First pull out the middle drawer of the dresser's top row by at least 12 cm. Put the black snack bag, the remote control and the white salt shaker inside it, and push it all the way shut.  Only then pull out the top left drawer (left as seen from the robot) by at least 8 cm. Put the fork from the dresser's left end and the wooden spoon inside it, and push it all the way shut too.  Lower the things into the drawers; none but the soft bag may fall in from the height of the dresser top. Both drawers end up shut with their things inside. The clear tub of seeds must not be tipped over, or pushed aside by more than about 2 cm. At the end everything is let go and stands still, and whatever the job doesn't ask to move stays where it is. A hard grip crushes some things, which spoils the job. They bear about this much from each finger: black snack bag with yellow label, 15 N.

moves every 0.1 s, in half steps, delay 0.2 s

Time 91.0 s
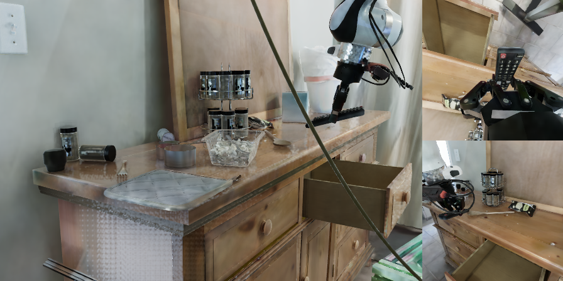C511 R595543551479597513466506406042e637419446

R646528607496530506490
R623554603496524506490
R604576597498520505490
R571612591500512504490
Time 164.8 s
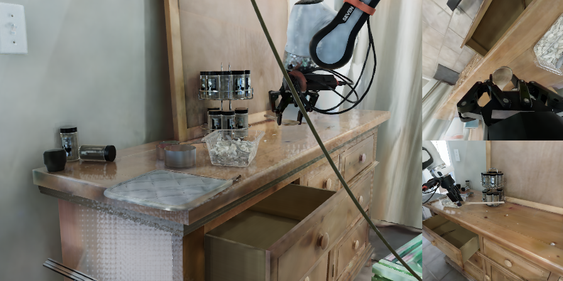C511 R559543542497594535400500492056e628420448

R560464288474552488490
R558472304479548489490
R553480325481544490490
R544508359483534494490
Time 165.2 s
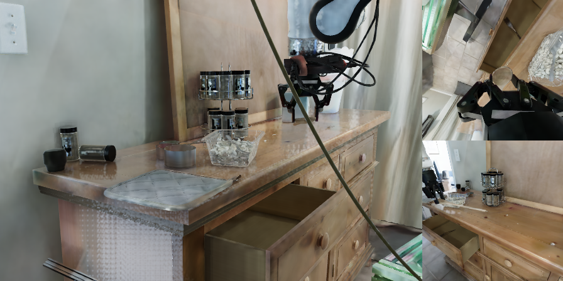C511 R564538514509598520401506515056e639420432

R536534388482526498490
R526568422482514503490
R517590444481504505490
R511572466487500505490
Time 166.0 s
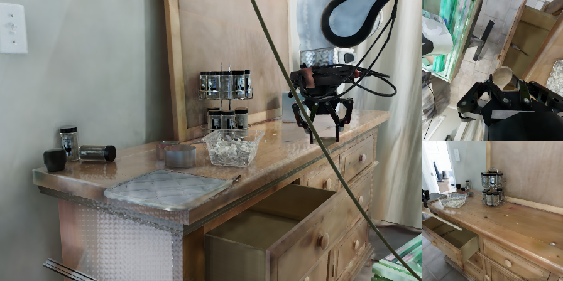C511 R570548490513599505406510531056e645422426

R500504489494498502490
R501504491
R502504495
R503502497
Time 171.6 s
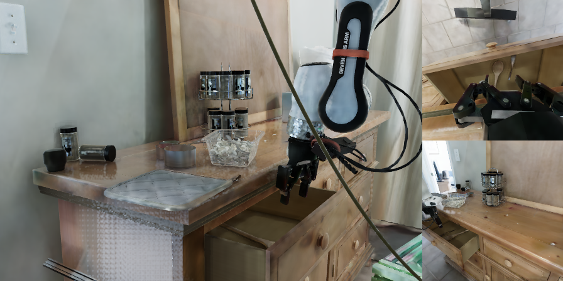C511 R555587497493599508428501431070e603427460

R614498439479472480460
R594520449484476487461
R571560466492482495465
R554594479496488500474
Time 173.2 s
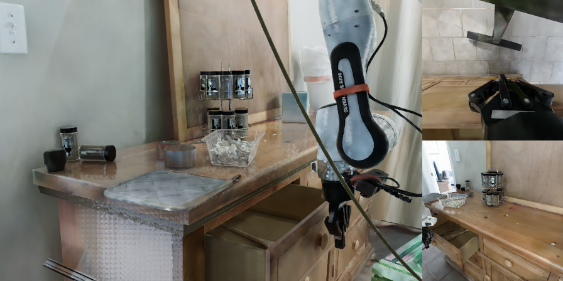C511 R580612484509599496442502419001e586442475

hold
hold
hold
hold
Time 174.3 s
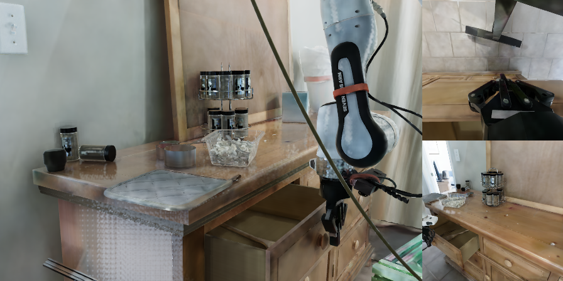C511 R577611486503600498442500419001e587443477

R346508606526540550500
R353508602522536545500
R368510591519534540500
R396512574514528531500
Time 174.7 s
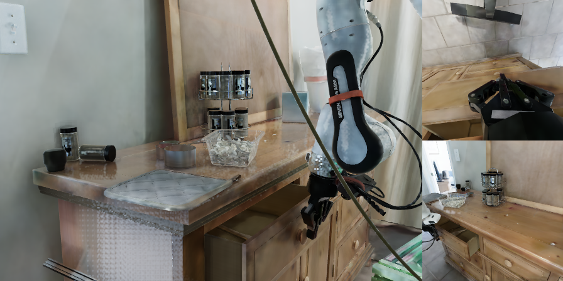C511 R562610496484598509431495427001e585448483

R416512560510524526500
R429512551509522522500
R436510546508520521500
R452510536506516515500
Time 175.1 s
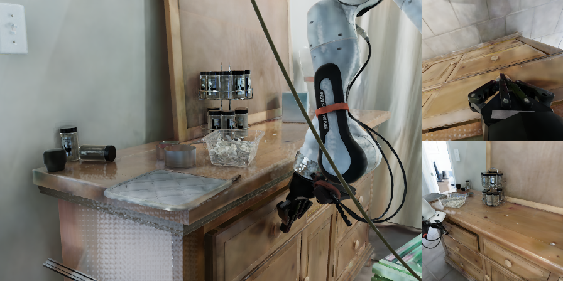C511 R548610505470594519425489435001e582455487

R465510526504512511500
R477510519502510506500
R484508515501508504500
R487508511499508503500
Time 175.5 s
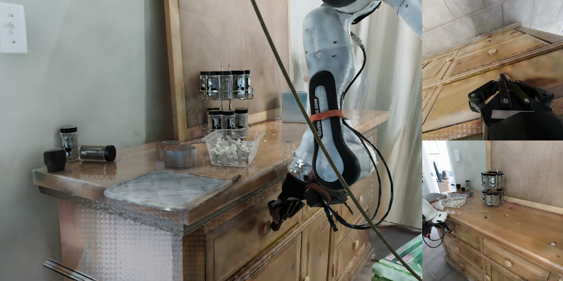C511 R543611509465591523423486438001e580458489

R487506511499506503500
R487506511501506502500
R487504511
R486504509
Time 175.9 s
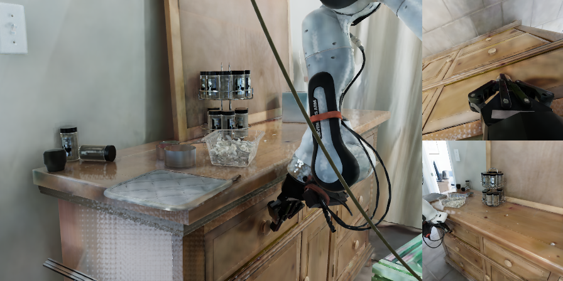C511 R543611509465591523422485439001e580459489

R486502509
R486500509
R485500510
R485500510
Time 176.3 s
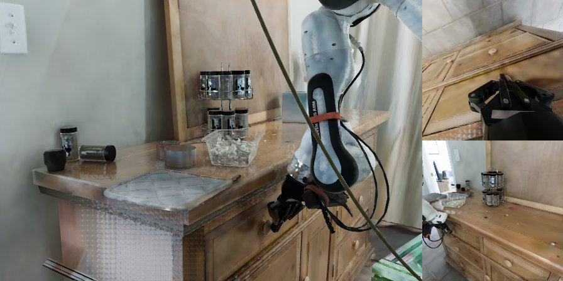C511 R543612509466591523421485441001e580460489

R485500510
R518488487495496491514
R552478463488492479512
R586444439480486465540
R616410417475480456540
R622380415476476455540
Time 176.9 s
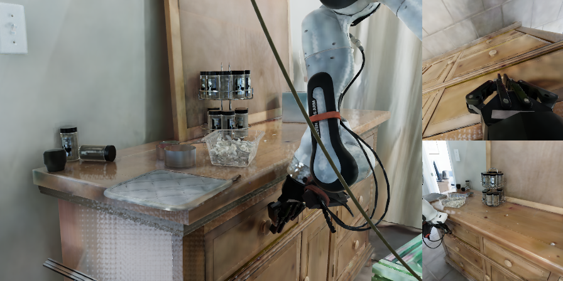C511 R545612508469593521421486440013e581457488

R618366416478474459540
R595394434487480471540
R571428449493486481540
R553462460496490489540
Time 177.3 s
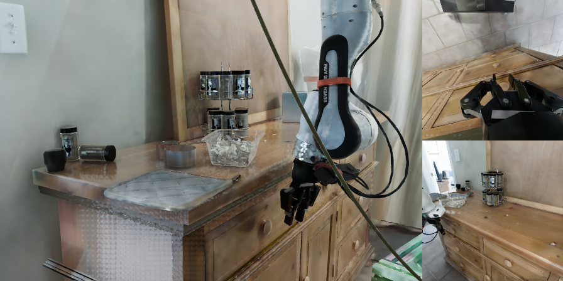C511 R555601500485598508424493435044e592439478

R543486466496492489531
R537496473495492491522
R531496475496492491514
R525492482498494494505
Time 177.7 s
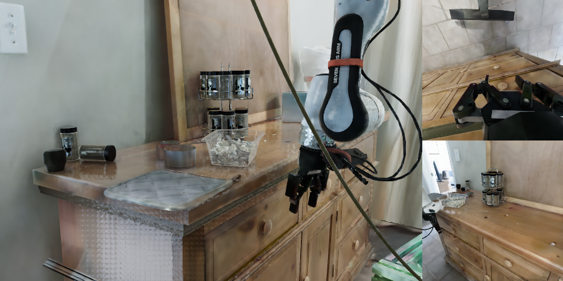C511 R560595497488599507425495434079e600431470

R515490490
R506492493
R502494499
hold
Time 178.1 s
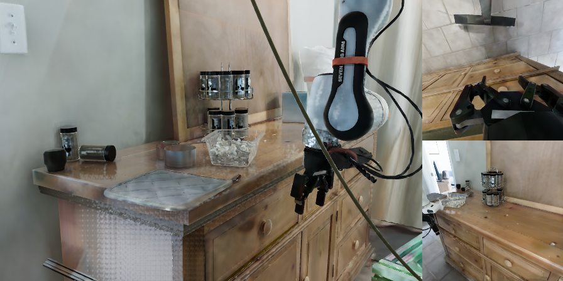C511 R563594495491599505427497432088e601430468

hold
R498504501
R498504501
R498504501
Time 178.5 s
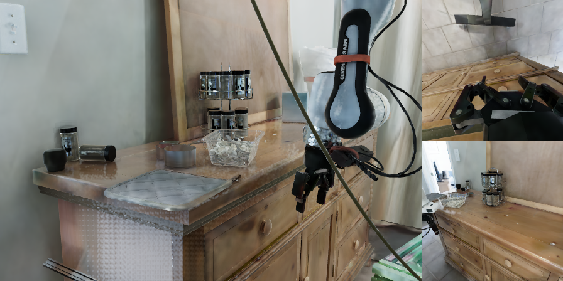C511 R563593495491599505427497432088e602429467

R498504501
R498504501
R498504501
R498504501
R498504501
R498504501
R498504501
R498504501
R498504501
R497502503
R497502503
R497500503
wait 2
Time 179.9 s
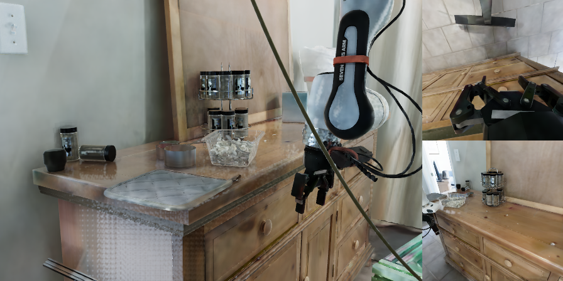C511 R563594495491599505427497432088e601430468

done
